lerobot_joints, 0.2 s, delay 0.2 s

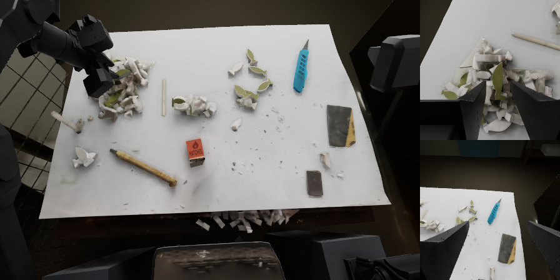R joints 2 69 74 -44 0 0, 350 -299 296, 78 2 -63, 3 -100 1, 86. L joints -2 143 132 -64 24 67, 539 226 69, 22 -41 -89, -94 -34 -7, 34. Camera 138 21 559, 35 -6 -94, -11 -99 2
{"right_j1.pos": 1.5, "right_j2.pos": 68.9, "right_j3.pos": 73.7, "right_j4.pos": -43.7, "right_j5.pos": -0.1, "right_j6.pos": -0.3, "right_grip.pos": 100, "left_j1.pos": -1.6, "left_j2.pos": 143.5, "left_j3.pos": 132.2, "left_j4.pos": -64.1, "left_j5.pos": 23.9, "left_j6.pos": 66.6, "left_grip.pos": 40}

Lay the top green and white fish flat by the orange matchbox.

{"right_j1.pos": 1.5, "right_j2.pos": 68.9, "right_j3.pos": 73.7, "right_j4.pos": -43.7, "right_j5.pos": -0.1, "right_j6.pos": -0.3, "right_grip.pos": 100, "left_j1.pos": -2.0, "left_j2.pos": 143.8, "left_j3.pos": 131.1, "left_j4.pos": -62.3, "left_j5.pos": 23.7, "left_j6.pos": 66.2, "left_grip.pos": 40}
